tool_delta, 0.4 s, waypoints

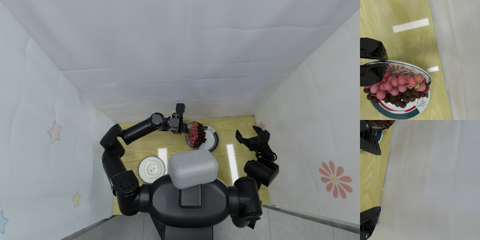R 393 1129 313, -19 57 80, 97 -1 23, 92. L 51 1250 312, 27 96 6, 95 -26 -17, 4. Camera 1373, 1 95 30, 100 -1 0

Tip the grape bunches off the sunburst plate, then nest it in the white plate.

L499530487515502503496
